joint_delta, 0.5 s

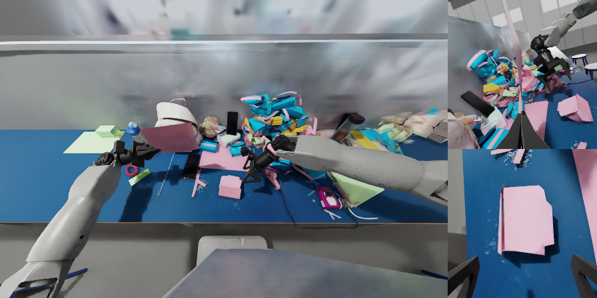R joints -65 -56 89 115 -65 -47 33, 410 -40 104, -23 62 -75, 90 -17 -41, 89. L joints -9 48 8 -96 56 -16 82, 463 335 226, 14 -98 17, -95 -18 -27, 1. Torso joints -380. Base. Head 0 54. Camera 159 58 648, 59 0 -81, 0 -100 0

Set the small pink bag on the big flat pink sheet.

R505551540477478517452500 L500500500500500500500499 B500500500 E500500
